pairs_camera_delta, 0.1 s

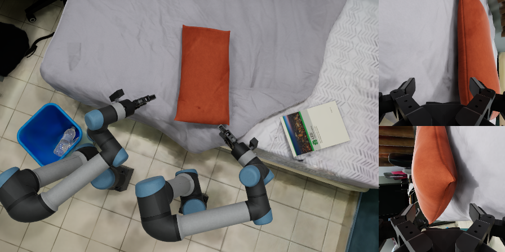R 142 19 1238, -61 -70 37, 16 35 92, 85. L -185 -121 1261, 69 -35 63, 60 -21 -77, 85. Camera 1804, 0 -15 -99

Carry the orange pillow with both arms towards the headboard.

R: rotation rx=+0.0 ry=-0.1 rz=-0.1 grip=+1 | L: position x=+72 y=+57 z=-15 rotation rx=-4.0 ry=+13.1 rz=+4.5 grip=+1
